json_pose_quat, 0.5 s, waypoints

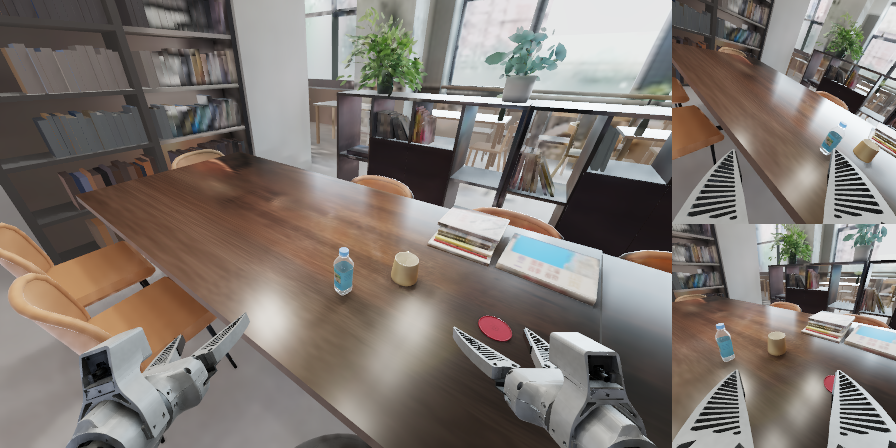R 211 -264 237, 93 -1 -38, -1 -100 0, 119. L 214 250 243, 93 -2 -37, 11 -94 33, 119. Base. Head 0 30. Camera -115 25 665, 86 0 -51, 0 -100 0
{"right": {"position": [0.211, -0.264, 0.237], "rotation": [0.001, 0.830, -0.004, 0.557], "gripper": 0.119}, "left": {"position": [0.214, 0.250, 0.243], "rotation": [0.108, 0.817, 0.141, 0.549], "gripper": 0.119}, "base": [0.000, 0.000, 0.000], "head": [0.000, 0.526]}

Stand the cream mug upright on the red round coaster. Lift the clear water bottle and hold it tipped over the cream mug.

{"base": [0.021, -0.014, 0.043]}
